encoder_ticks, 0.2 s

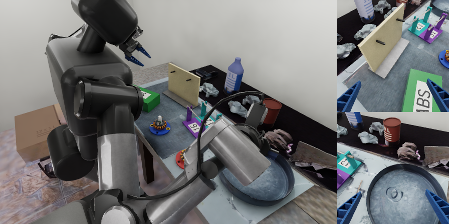R joints 15 -50 -57 -124 88 -79 66, 339 -412 196, 75 31 -58, 39 -92 1, 101. L joints 13 63 44 -130 -71 -72 -63, 324 266 217, 54 -61 -58, -75 -67 0, 101. Camera -111 -650 659, 42 67 -62, 84 -54 0
2222,1476,1396,641,3047,1145,2802,101,2198,2762,2547,569,1239,1223,1333,101

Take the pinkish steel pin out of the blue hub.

2222,1476,1396,641,3047,1145,2802,101,2111,2851,2430,551,1290,1273,1343,101
